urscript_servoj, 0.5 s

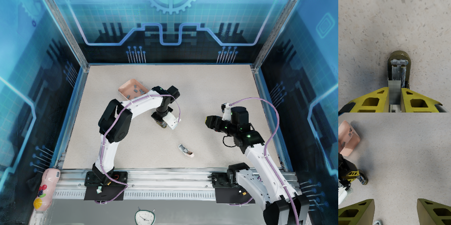R joints 12 46 33 -29 -18 24, 245 -197 157, 63 46 -63, 13 -86 -50, 42. L joints -42 121 93 -62 -2 87, 305 43 44, 3 2 -100, -77 63 -1, 11. Camera -169 -1 944, 50 1 -86, 1 -100 0
servoj([0.2078, 0.7992, 0.5793, -0.5000, -0.3178, 0.4244]) # right
rq_move(141) # right
servoj([-0.7268, 2.1059, 1.6294, -1.0785, -0.0310, 1.5249]) # left
rq_move(224) # left

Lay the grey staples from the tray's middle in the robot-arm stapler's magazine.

rq_move(139) # right
servoj([-0.7279, 2.0996, 1.6162, -1.0591, -0.0252, 1.5238]) # left
rq_move(238) # left
